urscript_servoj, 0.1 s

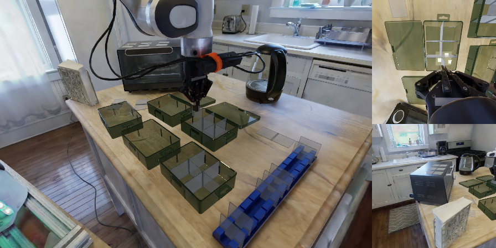R joints -40 20 11 -119 -7 137 -95, 509 -283 80, -2 0 -100, -95 32 2, 2. Camera 9 -560 384, 71 45 -54, 52 -85 -4
servoj([-0.6895, 0.3480, 0.1897, -2.0708, -0.1157, 2.3888, -1.6516])
rq_move(250)

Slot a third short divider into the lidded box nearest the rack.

servoj([-0.6887, 0.3545, 0.1886, -2.0716, -0.1177, 2.3963, -1.6502])
rq_move(255)
